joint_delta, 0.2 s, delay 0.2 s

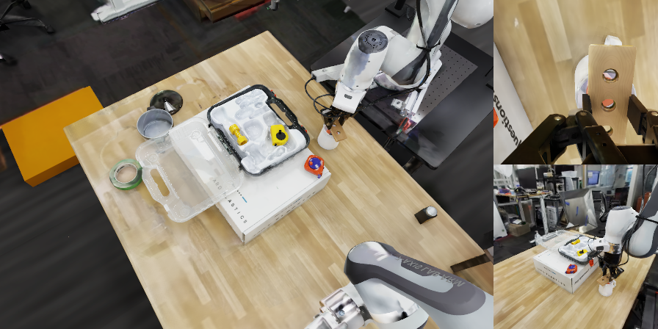R joints -12 4 9 -162 -6 169 -67, 372 -11 104, 4 -1 -100, -93 37 -4, 40. Camera 1001 268 1027, -30 -34 -89, -75 66 0

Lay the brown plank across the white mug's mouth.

R501504497501493504505488
